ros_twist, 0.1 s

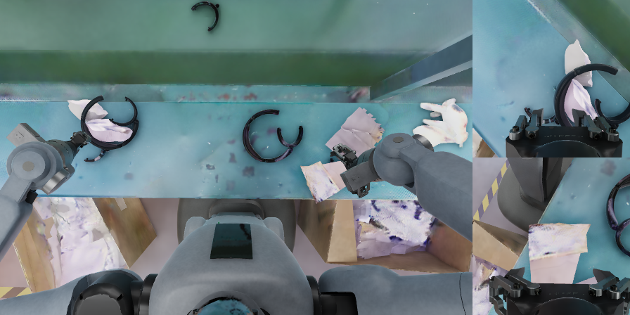R 202 -296 115, -17 10 -98, 88 46 -11, 102. L 281 424 115, 14 13 -98, 71 -70 1, 45. Camera 286 -14 1066, -4 1 -100, 0 -100 -1

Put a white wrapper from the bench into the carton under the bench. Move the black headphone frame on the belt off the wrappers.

right_twist: {linear: {x: -0.003, y: -0.004, z: -0.012}, angular: {x: 0.00, y: 0.00, z: 0.00}}
right_gripper: {position: 0.103}
left_twist: {linear: {x: 0.012, y: -0.002, z: -0.019}, angular: {x: 0.00, y: 0.00, z: 0.00}}
left_gripper: {position: 0.044}
